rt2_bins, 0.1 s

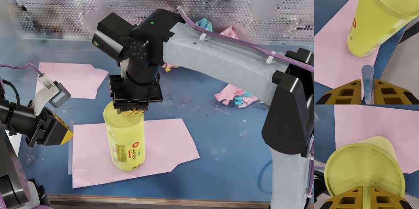R 198 80 198, 12 26 -96, 27 -94 -22, 3. L 161 214 160, 20 -73 -66, -78 -52 34, 9. Camera -287 -2 779, 65 2 -76, 4 -100 0

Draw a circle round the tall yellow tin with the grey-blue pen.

0 128 128 128 128 128 128 245 121 120 127 121 119 124 255
